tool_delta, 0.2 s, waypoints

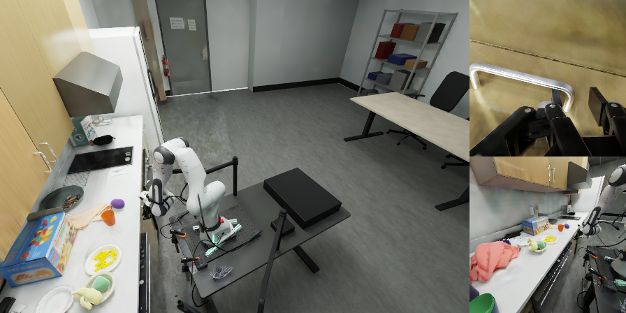R -641 1288 1088, -47 88 2, 40 23 -89, 33. Camera 1377, 0 58 82, 100 0 0

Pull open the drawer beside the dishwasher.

R501497509501501500501
